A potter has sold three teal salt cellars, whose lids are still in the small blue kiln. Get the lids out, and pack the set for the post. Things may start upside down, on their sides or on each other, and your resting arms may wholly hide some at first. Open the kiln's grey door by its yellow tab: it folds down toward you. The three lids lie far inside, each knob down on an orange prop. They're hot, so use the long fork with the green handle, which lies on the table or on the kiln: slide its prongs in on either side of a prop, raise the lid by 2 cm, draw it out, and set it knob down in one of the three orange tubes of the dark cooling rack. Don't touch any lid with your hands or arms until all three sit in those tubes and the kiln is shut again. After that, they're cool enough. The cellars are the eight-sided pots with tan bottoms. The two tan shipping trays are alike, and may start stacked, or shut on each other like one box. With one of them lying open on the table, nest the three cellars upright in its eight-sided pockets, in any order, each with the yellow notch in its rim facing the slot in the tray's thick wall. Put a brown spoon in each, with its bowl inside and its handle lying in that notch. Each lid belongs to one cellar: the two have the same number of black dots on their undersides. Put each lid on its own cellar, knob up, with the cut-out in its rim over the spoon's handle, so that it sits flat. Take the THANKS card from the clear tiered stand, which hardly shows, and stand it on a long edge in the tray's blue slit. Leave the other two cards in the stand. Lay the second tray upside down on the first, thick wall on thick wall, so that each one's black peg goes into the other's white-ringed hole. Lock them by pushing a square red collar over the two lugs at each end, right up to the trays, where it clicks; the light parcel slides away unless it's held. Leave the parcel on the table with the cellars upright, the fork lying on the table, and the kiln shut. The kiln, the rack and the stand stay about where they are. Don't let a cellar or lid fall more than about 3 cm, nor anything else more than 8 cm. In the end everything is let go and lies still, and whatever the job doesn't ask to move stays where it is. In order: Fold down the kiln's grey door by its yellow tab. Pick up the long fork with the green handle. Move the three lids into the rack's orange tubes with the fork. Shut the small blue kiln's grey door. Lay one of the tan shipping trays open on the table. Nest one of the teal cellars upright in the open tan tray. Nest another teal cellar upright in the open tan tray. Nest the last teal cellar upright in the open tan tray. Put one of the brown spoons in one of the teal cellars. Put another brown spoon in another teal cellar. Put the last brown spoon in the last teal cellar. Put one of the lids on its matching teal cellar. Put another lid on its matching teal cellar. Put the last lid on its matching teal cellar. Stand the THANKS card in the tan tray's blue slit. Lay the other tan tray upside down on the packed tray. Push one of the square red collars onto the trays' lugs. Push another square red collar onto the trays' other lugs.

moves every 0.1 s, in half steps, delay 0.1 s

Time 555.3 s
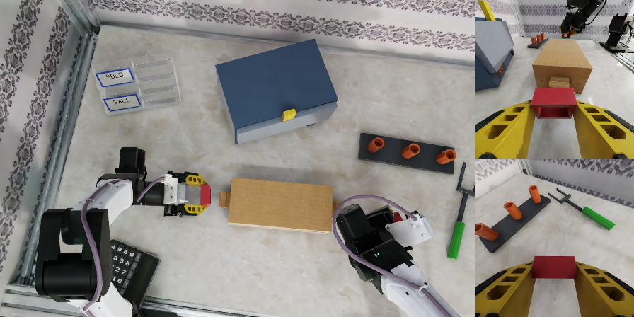C576 R592716264562566544551508415046 L483721284596527497497498400046

R465486530507432502490 L506522495494504502490
R464488531508432504490 L506520495
R465488530508432504490 L505514496
R465486530511432504490 L502506496
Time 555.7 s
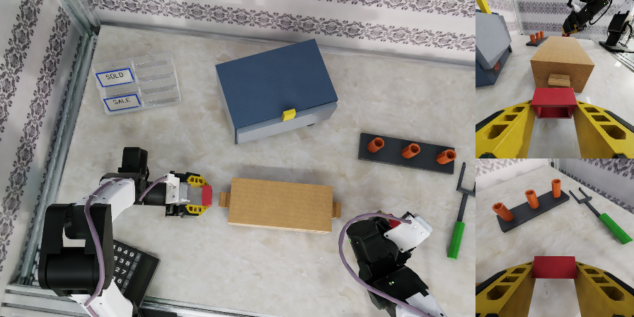C576 R590717265547566558574506433046 L484723284596527495496495400046

R461484531512430506490
R458482531514428504490
R457480529515428506490
R454476529516426508490
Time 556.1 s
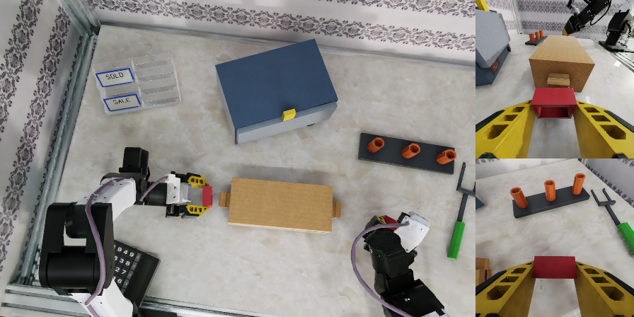C576 R589719265529568567590505456046 L484724284596528495496495400046

R451474528518426506490
R450472527519424505490
R447470524521422507490
R449468523522422505490
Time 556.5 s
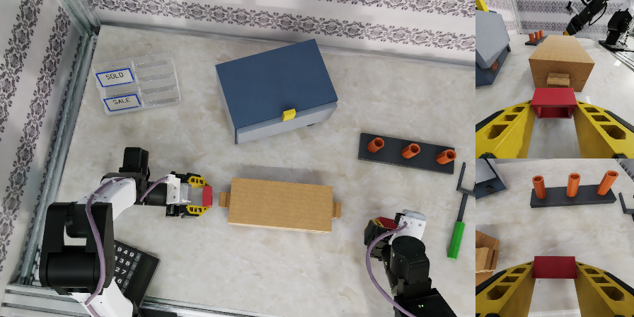C576 R587721265509571570598506482046 L484724284596528495496496400046

R449464523525422506490
R448462521525422506490
R449464520525422506490
R450468517524422504490
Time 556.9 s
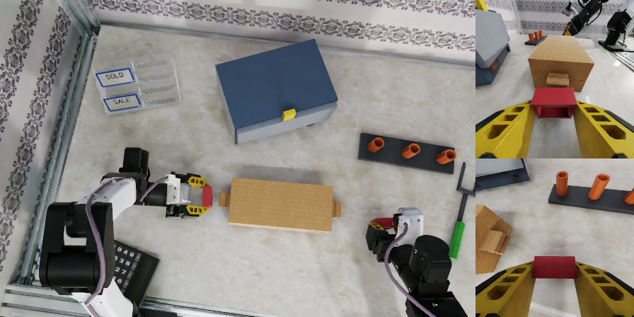C576 R585721266488571570599508509046 L484724283596528495496495400046

R452466517524422504490
R453458522527422505490
R456454522527424505490
R457460516525424506490
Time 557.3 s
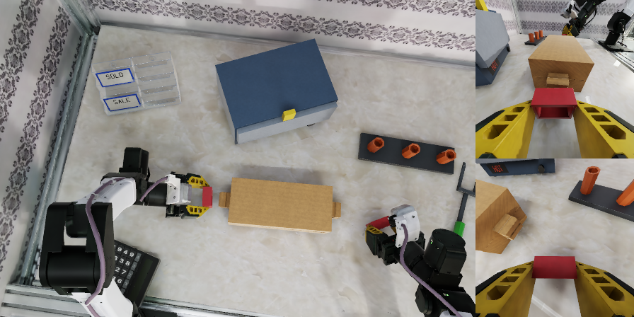C576 R583722266468571563593509537046 L484724283596528495496495400046

R459466509521424507490
R460468504519426508490
R460468501520426509490
R462468497519428511490
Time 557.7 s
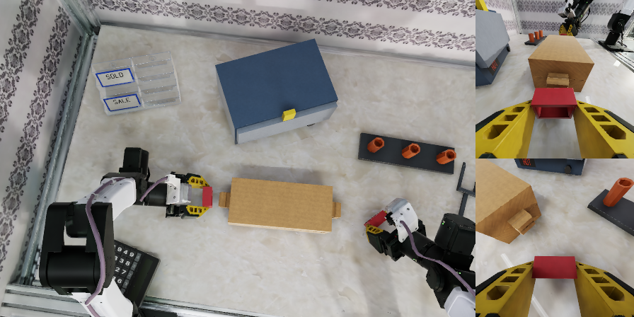C576 R581722268451570551578508562046 L484724283596528495496495400046

R462470494517428512490
R465470494517430512490
R466470496518432514490
R466484499518434514490
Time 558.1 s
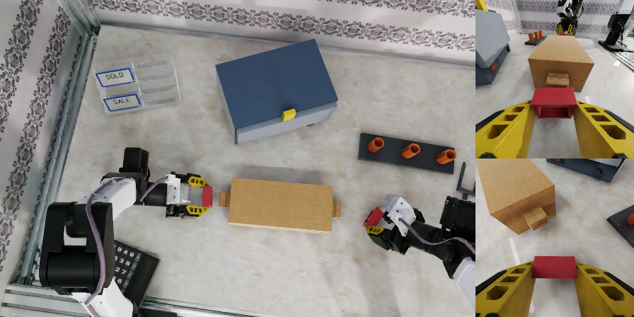C576 R580722269439571535556507583046 L484724283596528495496495400046

R466500502517436515490
R469498496515454516490
R460492498514464517490
R454484500514474517490
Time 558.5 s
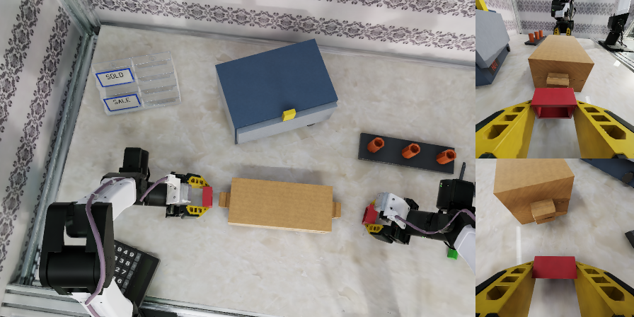C576 R579726269433571521535506593046 L484724283596528495496495400046

R452482510512476518490
R452484510511480520490
R461480508509484518490
R461476508509488518490
